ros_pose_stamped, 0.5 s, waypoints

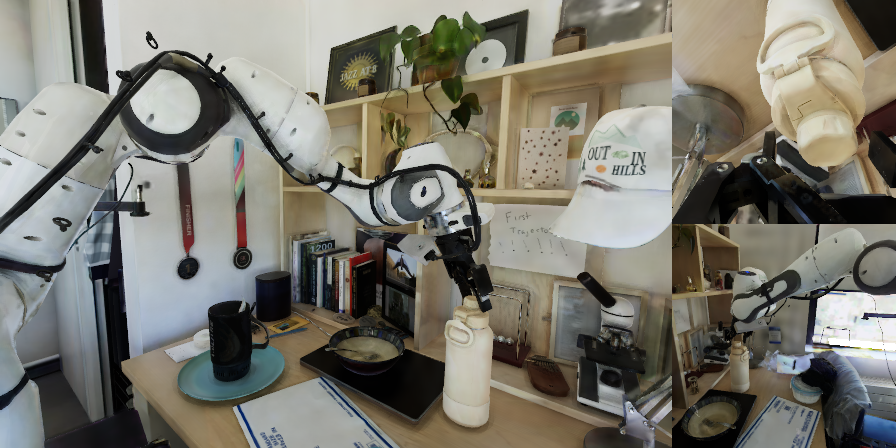R 743 -249 254, 31 -22 -93, 57 82 0, 70. Camera 88 -553 497, 65 75 -12, 76 -66 0
pose: {position: {x: 0.7427, y: -0.2493, z: 0.2544}, orientation: {x: 0.293, y: 0.936, z: -0.060, w: 0.184}}
gripper: {position: 0.0702}

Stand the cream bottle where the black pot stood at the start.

pose: {position: {x: 0.7422, y: -0.2487, z: 0.2526}, orientation: {x: 0.294, y: 0.936, z: -0.058, w: 0.184}}
gripper: {position: 0.0300}
